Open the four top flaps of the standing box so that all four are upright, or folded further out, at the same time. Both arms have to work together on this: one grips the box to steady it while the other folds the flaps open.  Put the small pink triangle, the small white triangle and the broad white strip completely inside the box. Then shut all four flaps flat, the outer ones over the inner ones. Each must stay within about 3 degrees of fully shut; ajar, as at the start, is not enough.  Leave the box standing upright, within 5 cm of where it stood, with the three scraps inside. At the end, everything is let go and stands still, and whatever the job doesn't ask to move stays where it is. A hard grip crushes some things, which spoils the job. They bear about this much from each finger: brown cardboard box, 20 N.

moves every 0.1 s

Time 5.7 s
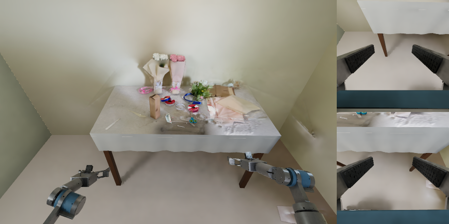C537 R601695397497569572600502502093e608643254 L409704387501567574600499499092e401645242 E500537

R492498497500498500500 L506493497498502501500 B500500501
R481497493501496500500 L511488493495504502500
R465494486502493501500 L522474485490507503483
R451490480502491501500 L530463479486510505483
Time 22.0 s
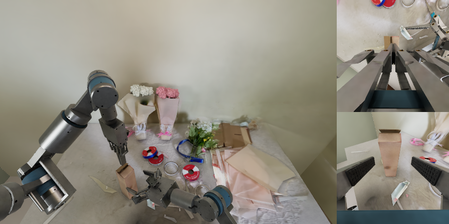C536 R462662347431550552560500580089e575640246 L453638352499600500581501441000e408597315 E500537

R474511507500500500492 L503512499
R479511509500500500492e493496519 L503511499
R482510512500500500492e497497522 L503510500e493501500
R487507509500500500492 L502508500e492499501
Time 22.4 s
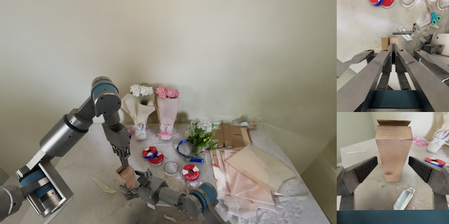C536 R452668352431550552560500580076e571638253 L455642351499600500580501441000e407599315 E500537

R493504506500500500493 L500505500
R497503502500500500492 L500502499
R499501501500500500492e503500505
R499500500500500500492e504500505
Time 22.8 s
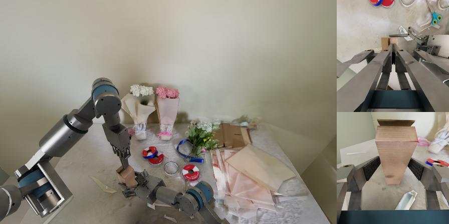C536 R450668352431550552560501580064e570637255 L455643352499600500580501441000e406598315 E500537

R500500500501500500492
R500500500500500500492
R500500500500500500492
hold
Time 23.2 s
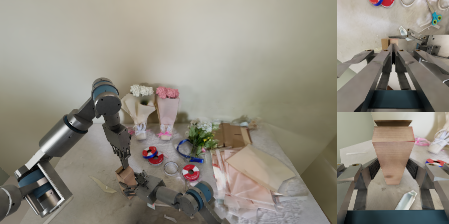C536 R450668352431550552560500580054e571637255 L455643352499600500581501441000e406599315 E500537

hold
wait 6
L499508498499499499500
L498516495
L498516496
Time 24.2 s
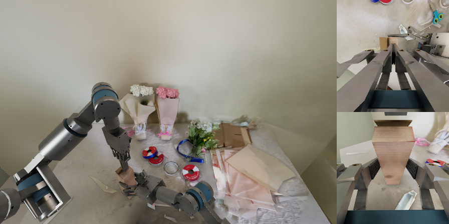C536 R450668352431550552560500580054e571637255 L454647350500600499581499441000e405601313 E500537

L498513499
L498507501
L498502502
L496501503
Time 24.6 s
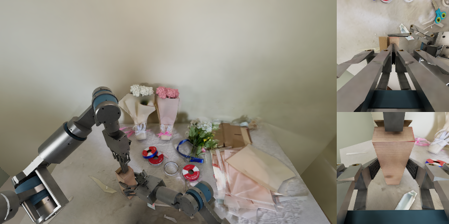C536 R450668352431550552560500580054e571637255 L454649350500600499581499441000e403602312 E500537

L495500503
L496499503
L497499503
L498498502
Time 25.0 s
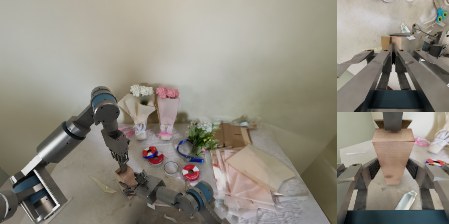C536 R450668352431550552560500580054e571637255 L452649351500600499581499441000e402602312 E500537

L498497501
L497497502
L497497502
L497496502
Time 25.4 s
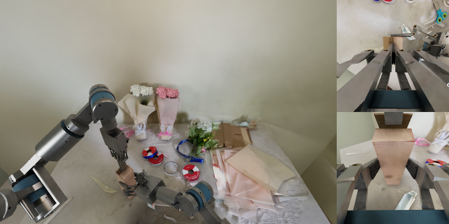C536 R450668352431550552560500580054e571637255 L451648352500600499581499441000e402601313 E500537

L496496503
L494497505
L492497506
L493498505
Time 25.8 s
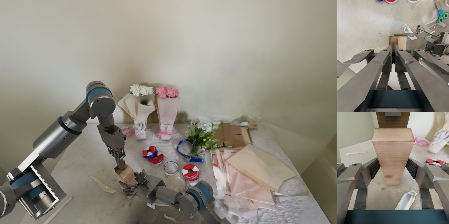C536 R450668352431550552560500580054e571637255 L448647354500600499581500441000e400600314 E500537

L494499504
L495500504
L496500503
L498500501
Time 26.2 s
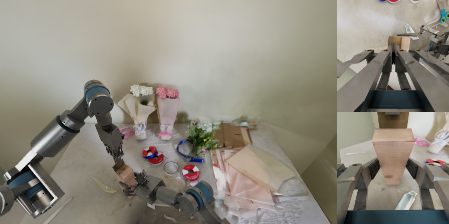C536 R450668352431550552560500580054e571637255 L446647355500600499581500441000e399599314 E500537

hold
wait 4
L504504498
L509508497
L507510497
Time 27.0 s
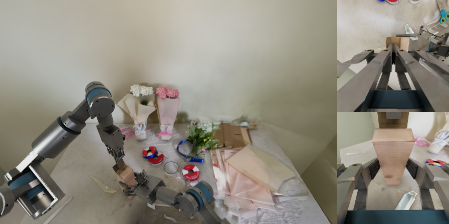C536 R450668352431550552560500580054e571637255 L448648355500600500581500441000e399600313 E500537

L503511498
L502509499
L502506499
L503503498
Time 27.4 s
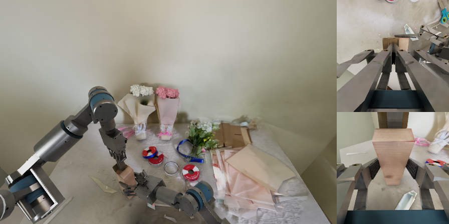C536 R450668352431550552560500580054e571637255 L449651354500600500581500441000e400602312 E500537

L504501497
L504499497
L503498497
L502496498
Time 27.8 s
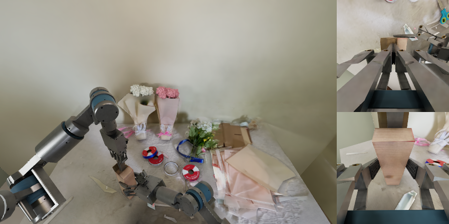C536 R450668352431550552560500580054e571637255 L450651354500600500581500442000e401602312 E500537

L502494499
L503493498
L503492498
L505493497
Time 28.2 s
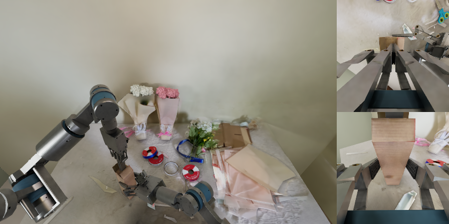C536 R450668352431550552560500580054e571637255 L451649352499600499581500442000e402601313 E500537

L507494495
L508496494
L508497494
L507498495
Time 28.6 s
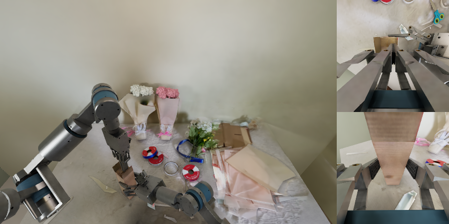C536 R450668352431550552560500580054e571637255 L454647350500600499581500442000e405601313 E500537

L506499496
L505500497
L504500497
L502500498
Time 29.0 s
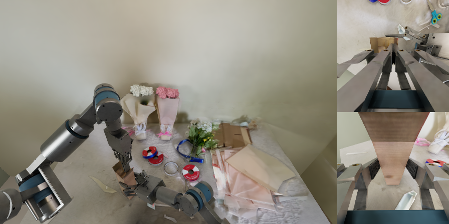C536 R450668352431550552560500580054e571637255 L456646349500600499581499442000e406601313 E500537

hold
L494498505
L487496510
L491497507
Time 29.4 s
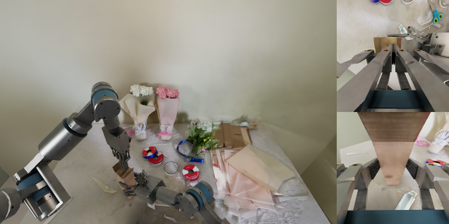C536 R450668352431550552560500580054e571637255 L454645351500600499581500441000e405601313 E500537

L498500502
hold
hold
L494507501501500501500
L489514502
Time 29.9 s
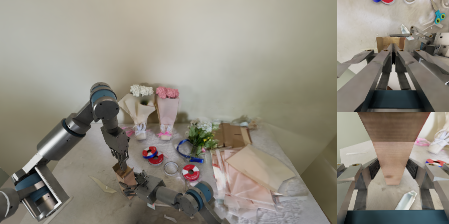C536 R450668352430550552560500580054e571637255 L452647351499600500581500442000e403601313 E500537

L492519500
L497521499
L499522499
L499521499
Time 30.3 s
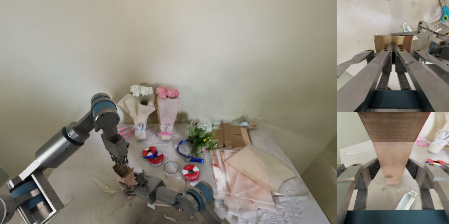C536 R450668352431550552560500580054e571637255 L451655351500600501581501441000e400605310 E500537

L500515498
L500508499
L500498500
L500490500
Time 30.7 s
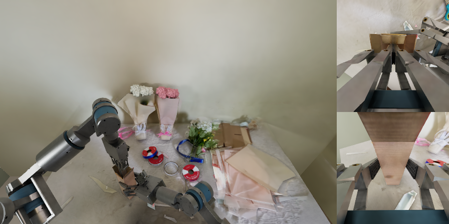C536 R450668352430550552560500580054e571637255 L450658351499600500581501441000e399607309 E500537

L500486501
L501484502
L502486503
L503487503
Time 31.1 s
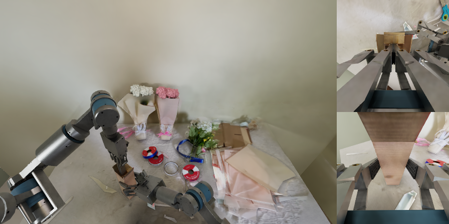C536 R450668352431550552560501580054e571637255 L450652351499600500581501441000e401604311 E500537

L504489504
L504490506
L505493507
L506495508
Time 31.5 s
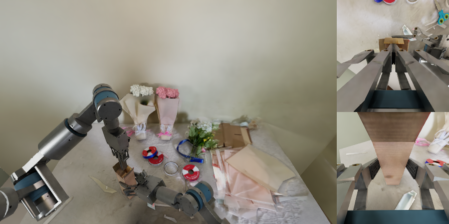C536 R450668352431550552560500580054e571637255 L452648354499600500581501441000e403600314 E500537

L505496507
L505497507
L504499505
L503499504
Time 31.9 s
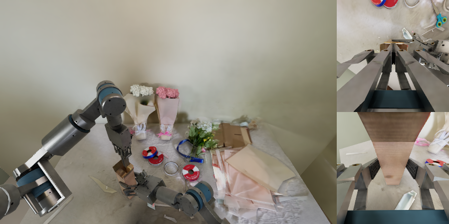C536 R450668352431550552560500580054e571637255 L454647356499600500581501442000e405598315 E500537

L501500502
hold
L495504492
L489508484
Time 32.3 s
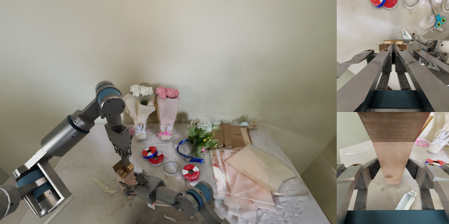C536 R450668352431550552560500580054e571637255 L454648355499600501581501441000e404599314 E500537

L492515490
L498521499
L501522501
L501521500
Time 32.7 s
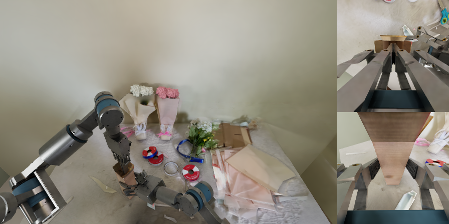C536 R450668352431550552560500580054e571637255 L453656354500600500581501441000e402604311 E500537

L500514500
L500508500
L500499500
L500490500
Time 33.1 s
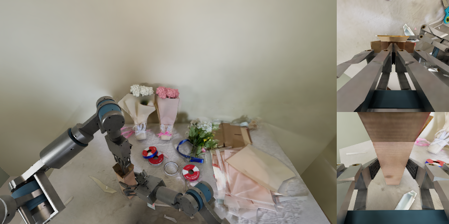C536 R450668352431550552560500580054e571637255 L452658353499600500581501441000e401605310 E500537

L500486499
L499484499
L498486498
L497487497
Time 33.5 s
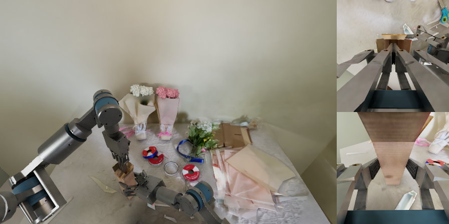C536 R450668352430550552560500580054e571637255 L451652353499600500581501441000e402603312 E500537

L497489496
L496490495
L495493493
L495495493
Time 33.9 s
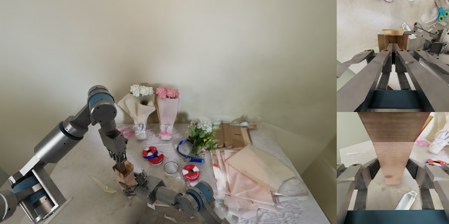C536 R450668352430550552560500580054e571637255 L450648350499600500581501441000e401602312 E500537

L495497493
L495498493
L496499495
L497500497
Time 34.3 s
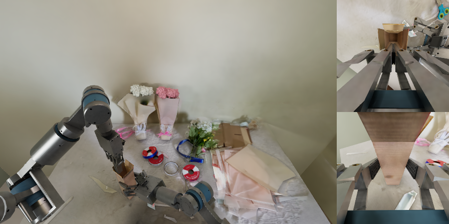C536 R450668352430550552560500580054e571637255 L448647348499600501581501441000e400603312 E500537

L499498498
L500496499
L499491499
L498486498
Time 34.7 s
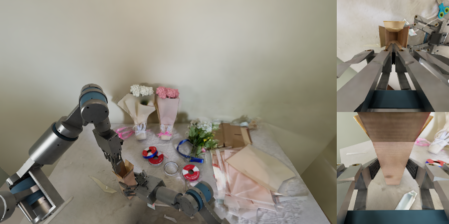C536 R450668352430550552560500580054e571637255 L447644347499600500581501441000e400603312 E500537

L495484492
L491484487e491494503
L494491493e490494503
L498498499
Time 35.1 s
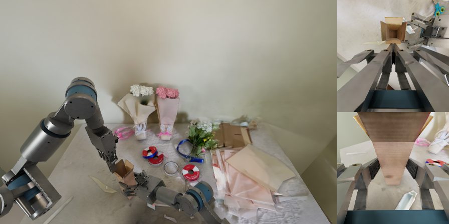C536 R450668352430550552560500580054e571637255 L445639344500600500581501442000e399600313 E500537

hold
hold
R500500500500503500500 L509500504500502500500
R500500500500505500500 L517500507500504500500
R500500500500509500500 L535500513501509500500
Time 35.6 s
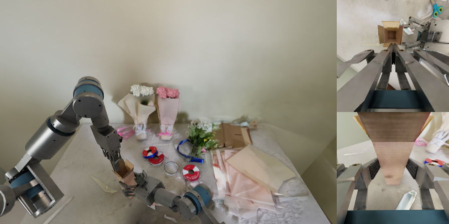C536 R450668353434550556564500576054e568637251 L450639346499600500578501437000e402598315 E500537

R500500500500512500500 L550500519500513500500
R501500500500513499500e479494478 L557502513500513500514
R499499499500513500500e480493482 L559504505500513500512
R499499499501509499500 L556513500500513499523e531485503
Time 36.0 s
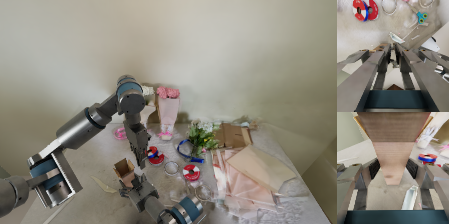C536 R451668353446550568578500563054e559635242 L475641350500600500563501423013e417591318 E500537

R500500499501506499500 L551521498500513499516e527492500
R499500499500503500500e500500503 L533531499500508500510
Re509505513 L518539498
L507549499500502500500
